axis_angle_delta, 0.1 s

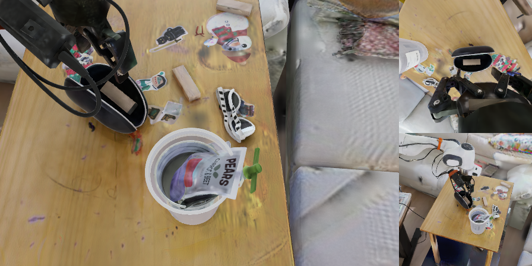R 627 63 112, -1 -1 -100, -63 78 0, 88. Camera 720 -302 535, 8 45 -89, 99 -17 0

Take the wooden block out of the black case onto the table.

position: -0.2 -0.5 -5.3; rotation: 0.25 -0.89 -0.39 0.9; gripper: 8.9
